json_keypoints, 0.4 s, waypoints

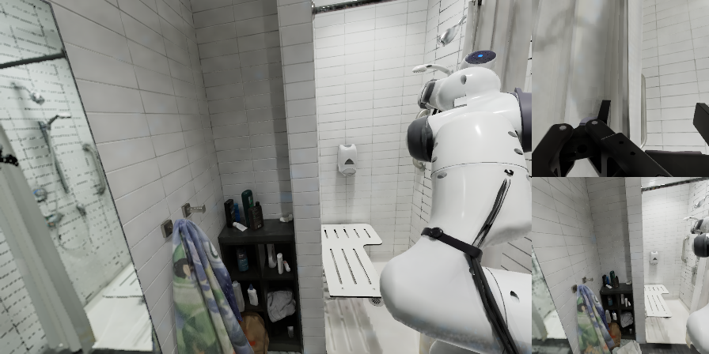R 573 -692 659, 54 -57 -62, 73 69 1, 74. Camera -165 320 757, 95 -19 -26, -23 -97 -11
{"arm": {"points": [508.0, -623.4, 733.3, 538.9, -723.8, 658.7, 607.1, -659.4, 659.3]}}

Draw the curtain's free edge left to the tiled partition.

{"arm": {"points": [505.6, -622.8, 734.6, 537.6, -721.8, 659.9, 602.8, -660.5, 660.3]}}
